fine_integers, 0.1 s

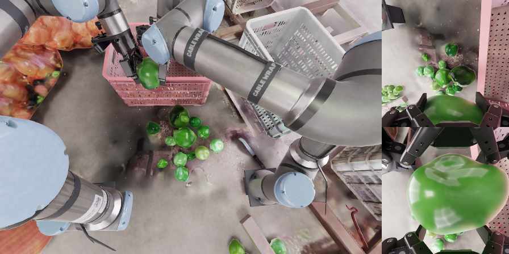R 457 49 363, -33 18 -93, 92 -14 -36, 87. L 467 138 363, -40 -23 -89, 92 -12 -38, 88. Camera 70 4 905, 31 -8 -95, -8 -99 6
45701,4895,36287,-21305,-17845,2008,8743,46714,13767,36343,-21661,-20053,7103,8760

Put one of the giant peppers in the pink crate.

46574,5282,37331,-20844,-17952,2106,8724,47509,13775,37267,-21264,-20164,7249,8760
